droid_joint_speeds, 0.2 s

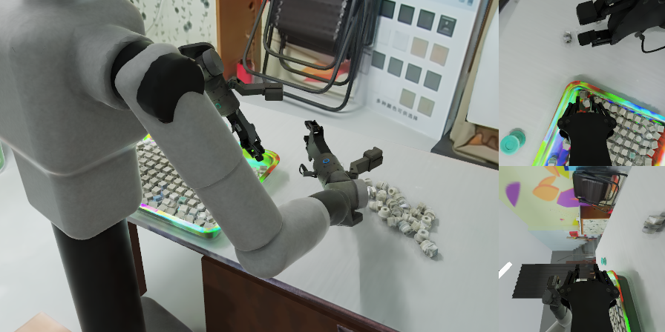R joints 19 23 -26 -61 102 42 25, 542 -96 146, 62 79 0, 0 0 -100, 35. L joints -35 21 50 -86 -19 62 -24, 472 -1 76, 29 -42 -86, -82 -57 0, 24. Camera -366 -699 777, 62 55 -56, 66 -75 0

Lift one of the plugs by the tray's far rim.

[0.00, 0.00, 0.00, 0.00, 0.00, 0.00, 0.00, 0.53, -0.15, -0.01, 0.24, 0.29, 0.07, -0.29, -0.20, 0.67]
